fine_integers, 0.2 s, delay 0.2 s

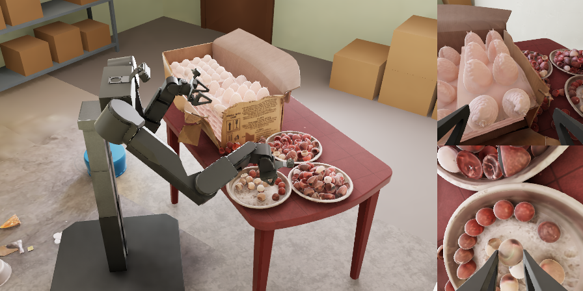R 573 -147 63, 27 20 -94, -13 -96 -24, 28. L 360 240 264, 93 1 -37, 0 -100 -1, 99. Camera 172 -1542 1217, 11 82 -56, 99 -13 0
57251,-14673,6289,-28825,2438,-3828,2828,35978,23970,26404,-25950,12,-17544,9934

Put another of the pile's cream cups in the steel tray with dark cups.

57135,-14758,4409,-28732,2604,-3580,2331,35978,23970,26404,-25950,12,-17544,9932
